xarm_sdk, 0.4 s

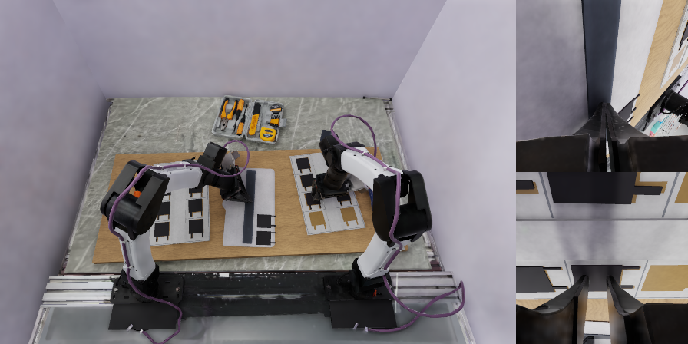R 284 -209 36, -1 -1 -100, -99 -13 1, 18. L 280 17 33, 8 -71 -70, 4 -70 71, 0. Camera -164 10 964, 50 -2 -86, -1 -100 2
right.set_servo_cartesian([283.5, -209.1, 35.5, 179.6, -0.4, -82.3])
right.set_gripper_position(174)
left.set_servo_cartesian([280.2, 17.1, 32.7, 134.4, -1.8, 4.8])
left.set_gripper_position(0)

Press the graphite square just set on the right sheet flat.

right.set_servo_cartesian([292.0, -207.3, 62.9, 183.4, 0.0, -82.6])
right.set_gripper_position(172)
left.set_servo_cartesian([278.4, 20.9, 25.0, 136.0, -0.4, 5.4])
